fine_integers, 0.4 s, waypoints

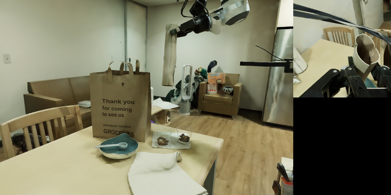R 625 -67 547, 66 68 -33, 63 -73 -27, 30. Camera 218 751 453, 54 -81 -22, -83 -55 1
62535,-6689,54679,-20872,-5474,-13132,3011

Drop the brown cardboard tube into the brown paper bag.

67900,-9335,60670,-19515,-6617,-17355,3023
